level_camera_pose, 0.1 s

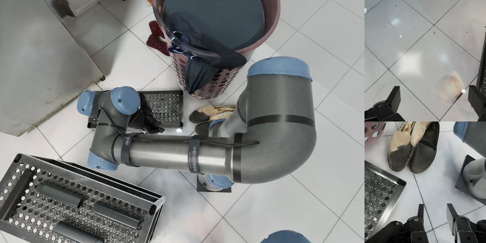R -92 747 214, 61 79 -1, 39 -32 -86, 31. L -239 511 -493, -48 88 0, 3 1 100, 88. Camera 999, 0 95 30, 100 0 0
R477687303561579499539468414031 L440628127452588500503501600088

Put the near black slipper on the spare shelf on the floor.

R490698310566575497531470410032
